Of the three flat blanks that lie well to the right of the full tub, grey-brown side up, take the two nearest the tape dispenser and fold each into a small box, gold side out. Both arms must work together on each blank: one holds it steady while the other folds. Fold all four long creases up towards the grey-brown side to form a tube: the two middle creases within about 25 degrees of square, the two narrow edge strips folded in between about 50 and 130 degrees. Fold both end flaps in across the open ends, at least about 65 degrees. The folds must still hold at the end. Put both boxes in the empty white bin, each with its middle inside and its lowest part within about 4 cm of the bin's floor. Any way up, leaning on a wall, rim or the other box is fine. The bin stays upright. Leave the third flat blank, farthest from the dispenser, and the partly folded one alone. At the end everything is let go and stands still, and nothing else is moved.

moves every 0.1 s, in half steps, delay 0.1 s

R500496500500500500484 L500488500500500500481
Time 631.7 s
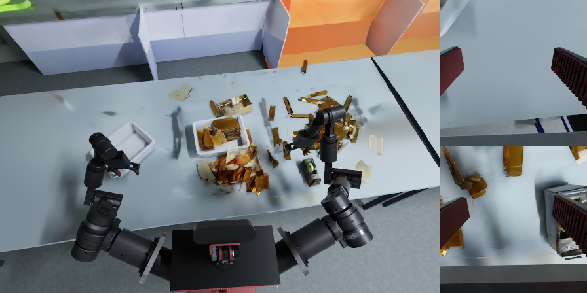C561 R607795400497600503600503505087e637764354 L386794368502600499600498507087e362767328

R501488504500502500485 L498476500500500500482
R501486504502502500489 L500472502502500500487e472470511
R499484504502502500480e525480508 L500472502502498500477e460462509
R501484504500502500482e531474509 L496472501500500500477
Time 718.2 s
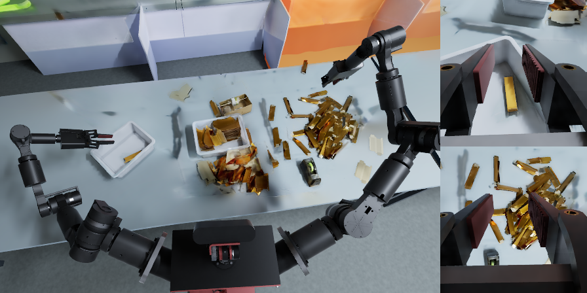C561 R651704445517589542598480503040e665670347 L364770407576556532539500408030e331745312

R752494420504546503500e587516408
R730530406499542508500e582536413
R705564398494538511500e572552423
R674592397489536514500e564564434
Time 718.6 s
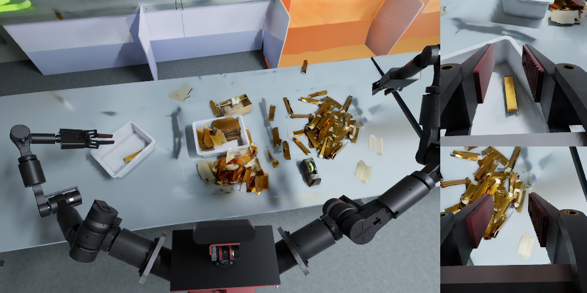C561 R697712426524591534595484474040e680677331 L364770407576556532539500408030e331745312

R644614399487532516500e552572444
R612630404485526518500e545580453
R580638415485520518500e534586465
R551640428484516520500e527586474
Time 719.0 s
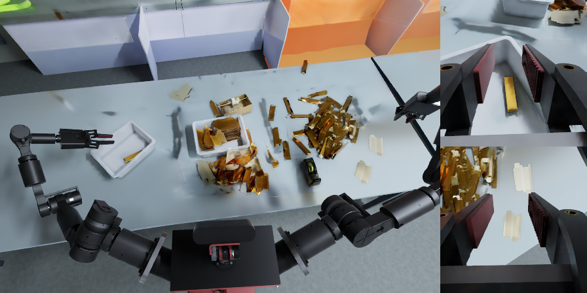C561 R719738407518596520590491458040e689692322 L364770407576556532539500408030e331745312

R529642436484512520500e517582483
R509636447485510518500e510580490
R496626455483506515500e505574497
R486612463485504514500e500564500
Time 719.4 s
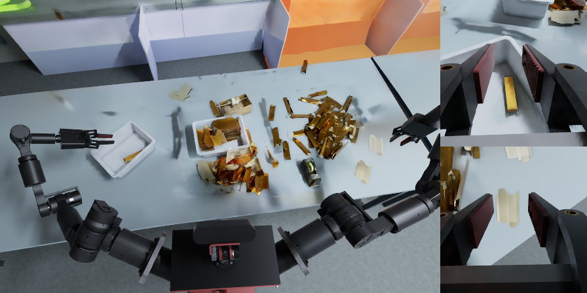C561 R722762397509599509589496454040e692705320 L364770407576556532539500408030e331745312

R481596472488502512500e498556502
R477580478490500510500e495548503
R478562484492500509500e495538505
R484544489493498507500e495526505
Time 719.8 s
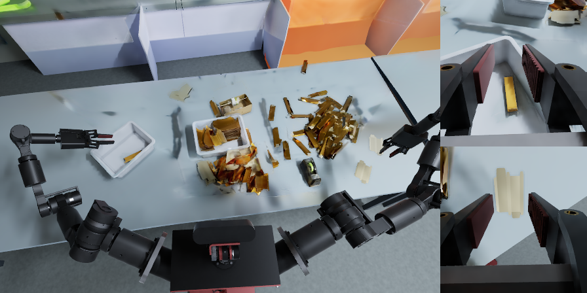C561 R718780392501600501588499453040e691715320 L364770407576556532539500408030e331745312

R491526494e497514504
R496510497e500506500
R498504498
hold
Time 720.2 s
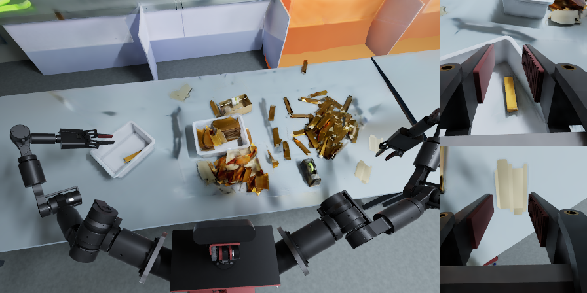C561 R717783391500600500589499454040e691721319 L364770407576556532539500408030e331745312

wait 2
R501526496e499514492
R503588484e499548473
R502652464500498502500e497580447
R500682441499498504500e493592426
R498666431501500504500e488582421
